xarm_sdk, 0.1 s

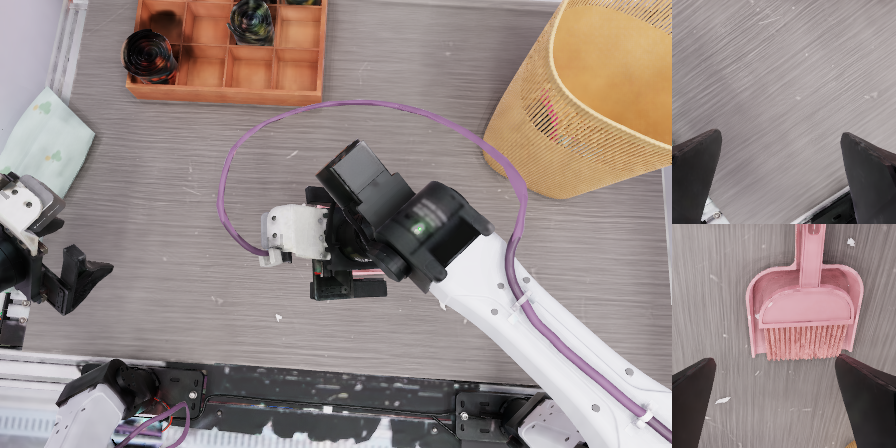R 239 -14 152, -4 43 -90, 99 13 2, 87. L 212 336 195, 57 -40 -72, -57 -82 1, 87. Camera 161 -1 751, 18 1 -98, 7 -100 0
right.set_servo_cartesian([239.1, -13.6, 152.0, 178.5, -25.4, 98.3])
right.set_gripper_position(846)
left.set_servo_cartesian([212.2, 336.1, 195.1, 179.2, -43.9, -34.3])
left.set_gripper_position(847)

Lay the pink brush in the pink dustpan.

right.set_servo_cartesian([236.4, -12.9, 153.9, 179.3, -27.2, 99.6])
right.set_gripper_position(847)
left.set_servo_cartesian([212.2, 336.1, 195.2, 179.3, -43.9, -34.3])
left.set_gripper_position(846)
